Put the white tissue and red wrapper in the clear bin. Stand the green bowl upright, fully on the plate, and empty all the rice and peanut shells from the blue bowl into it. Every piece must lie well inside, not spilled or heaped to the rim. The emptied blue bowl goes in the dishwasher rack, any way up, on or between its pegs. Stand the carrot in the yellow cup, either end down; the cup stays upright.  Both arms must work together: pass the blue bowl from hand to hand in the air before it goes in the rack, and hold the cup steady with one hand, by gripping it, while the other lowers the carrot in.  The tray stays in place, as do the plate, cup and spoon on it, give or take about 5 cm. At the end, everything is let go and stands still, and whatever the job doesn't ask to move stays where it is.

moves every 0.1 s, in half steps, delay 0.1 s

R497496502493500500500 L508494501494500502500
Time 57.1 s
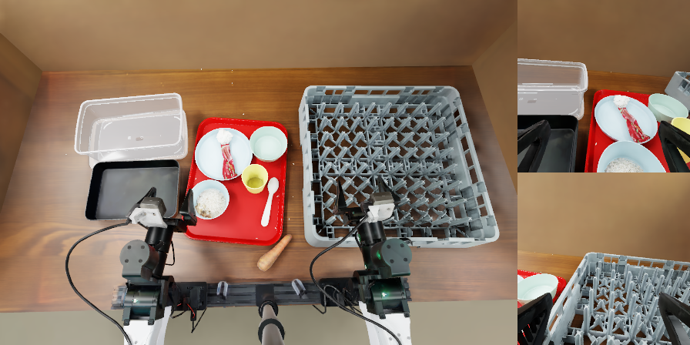C569 R560661312490500599599493510095 L447667306513512598598487488095

R495492506486500498500 L516490505487500502500
R487476512470498497500 L532470509474498505500
R481446519462498496500 L541436515469494508500
R477424527454500494500 L549410523460490510500
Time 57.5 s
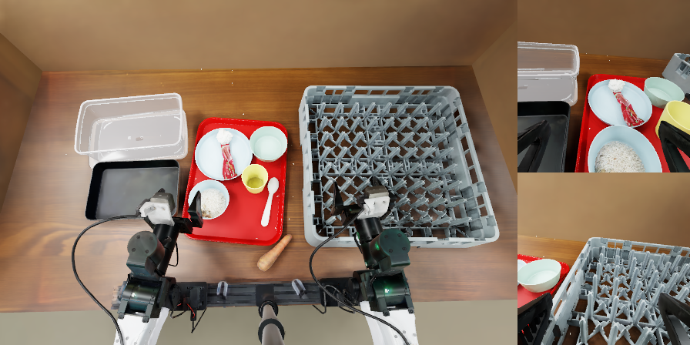C569 R558665313488517598599493514095 L453671306518529594598488485095

R475418533445500493500 L551404529454484512500
R474416536444502494500 L558396535450480510500
R472412540444504494500 L564392540452478508500
R471414541443504497500 L572392544454480504500
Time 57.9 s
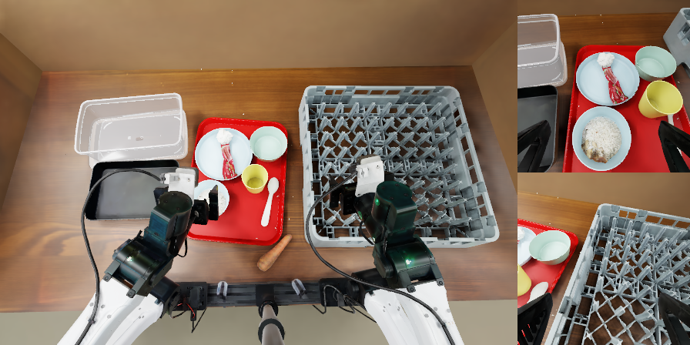C569 R553658315487557581598494520095 L464662308512565575599496488095

R469414545443504497500 L581396542454482502500
R469422545452502498500 L578408539459484498500
R468432544458502501500 L578416535465486493500
R470442534474500502500 L563438525476490491500
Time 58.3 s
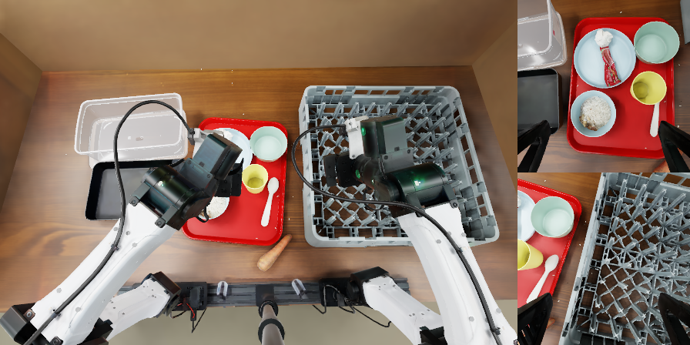C569 R550651320492586550598496521095 L475650313498588548600505495095

R474454529484500505500 L554454520485494489500
R480468517494500505500 L535468511495496489500
R484474512502500506500 L524476509500498490500
R486480508505500506500 L514482505501498492500
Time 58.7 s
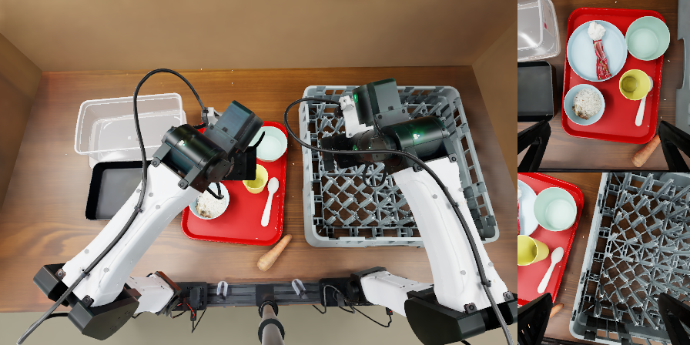C569 R548646323493592539598498522095 L481645315498592538600503498095

R488482507504500505500 L511484505502500493500
R489482505504500505500 L511486505504500495500
R489484505505500504500 L509486506504498495500
R491490504 L508488504
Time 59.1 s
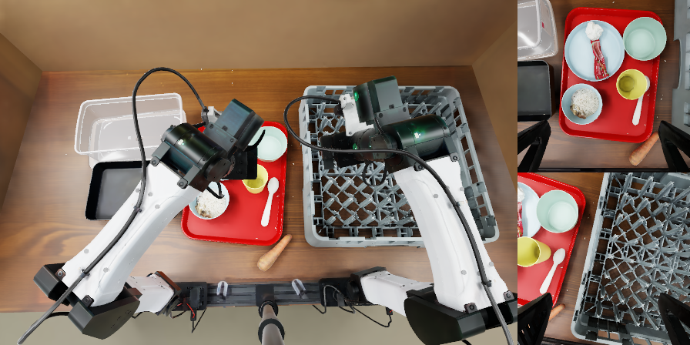C569 R547645323492592540598499522095 L482644315499592538600502498095

R495494504 L507492502
R498494504 L503498500
R498496504
hold
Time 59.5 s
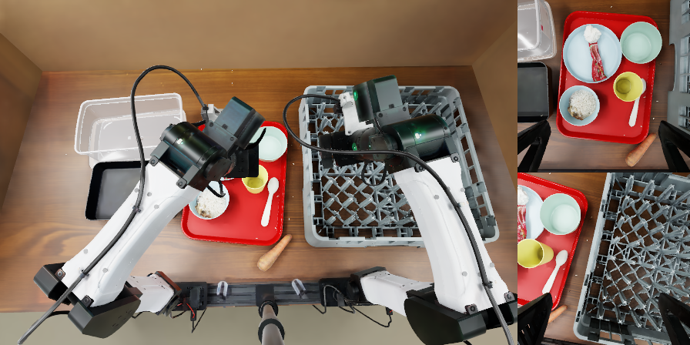C569 R546644323491591540598500521095 L483643316501592539600500499095

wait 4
L497512510498500501500
L495522521496500501500
L489550545491500502500
L480574564485500503500
L470604581478502507492
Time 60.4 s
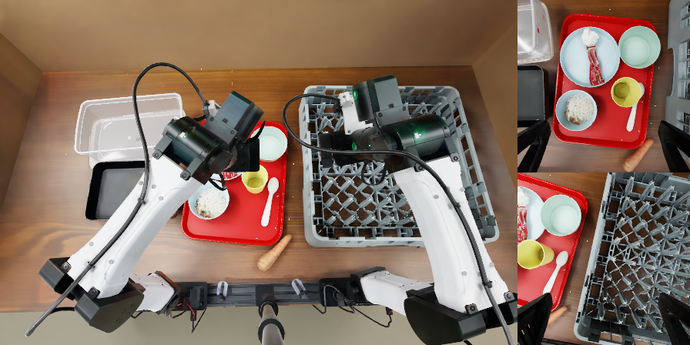C569 R546644324491591541598500521095 L483645321502592539600498500095

L468624588472504506492
L465634595471506504492
L465632595471506501495
L471622599475506496494
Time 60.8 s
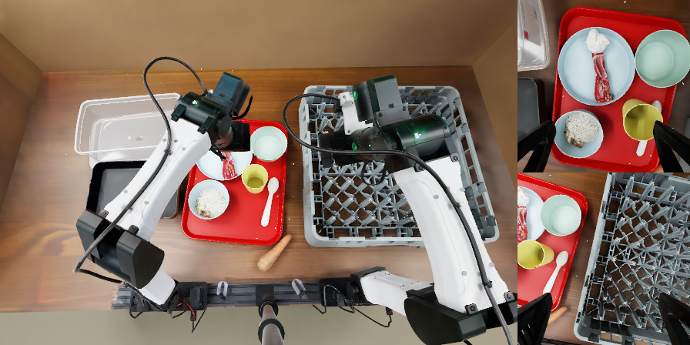C569 R546644324491591541598500521095 L478665337498597526600501504085

L474608606481506491500
L478590598485506489495
L481582589487504489500
L487558564491504492500
